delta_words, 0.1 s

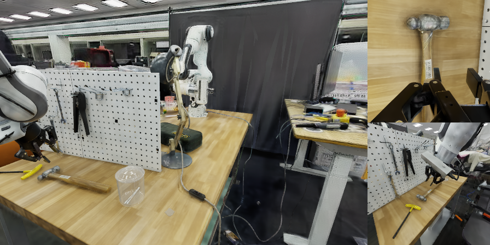R -485 326 618, 10 87 48, 30 -48 82, 40. Camera 444, 0 30 95, 100 -1 0

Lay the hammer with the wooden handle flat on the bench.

R up 10 near 5 tipaway 1 tipright 1 open 1
